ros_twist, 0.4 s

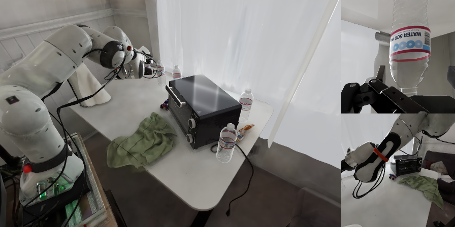R 679 568 154, 52 69 -51, -80 60 0, 87. Camera 154 -572 635, 42 66 -62, 81 -58 -7

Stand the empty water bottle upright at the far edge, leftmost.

twist: {linear: {x: -0.029, y: -0.039, z: 0.050}, angular: {x: 0.01, y: -0.01, z: -0.02}}
gripper: {position: 0.087}
